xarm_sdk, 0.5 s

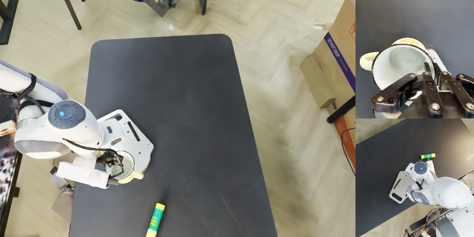R 479 -34 120, 0 0 -100, -95 31 0, 7. Camera 691 -291 907, 3 46 -89, 100 -7 0
arm.set_servo_cartesian([479.4, -33.6, 120.3, 180.0, 0.1, -108.0])
arm.set_gripper_position(69)

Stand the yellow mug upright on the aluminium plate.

arm.set_servo_cartesian([474.7, 49.0, 127.2, 179.6, 0.1, -108.3])
arm.set_gripper_position(1)
